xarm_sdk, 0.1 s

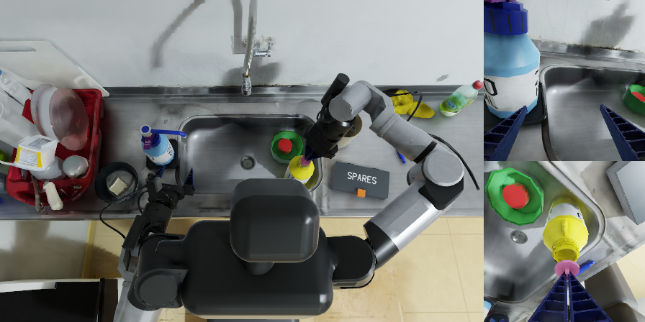R 335 -189 241, -17 20 -97, -77 -64 0, 4. L 315 250 192, 94 -23 -23, -19 -96 21, 102. Camera -18 29 1218, 33 0 -94, -1 -100 0
right.set_servo_cartesian([334.9, -188.6, 240.6, -180.0, 15.0, -50.0])
right.set_gripper_position(36)
left.set_servo_cartesian([315.5, 250.4, 192.0, 137.8, -72.0, 29.7])
left.set_gripper_position(841)

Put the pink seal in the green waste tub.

right.set_servo_cartesian([335.0, -188.7, 240.6, -179.9, 15.0, -49.9])
right.set_gripper_position(0)
left.set_servo_cartesian([310.5, 260.3, 193.8, 146.1, -74.0, 23.4])
left.set_gripper_position(850)
